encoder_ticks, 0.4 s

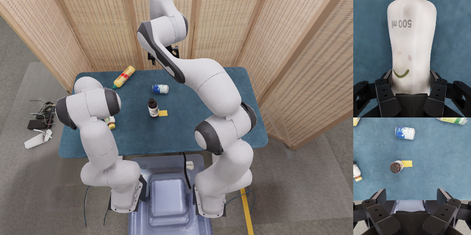R joints 15 9 18 -76 -3 85 -19, 509 50 503, 0 0 -100, 12 -99 0, 85. L joints 4 21 19 -136 -16 154 -37, 456 462 37, 0 -1 -100, 49 -87 1, 57. Camera -162 -34 1205, 47 1 -88, 5 -100 2
2217,2148,2252,1183,2015,3010,1827,85,2096,2282,2263,503,1860,3802,1622,57

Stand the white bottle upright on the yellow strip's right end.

2216,2148,2252,1183,2017,3010,1827,85,2064,2101,2297,518,1882,3587,1516,18
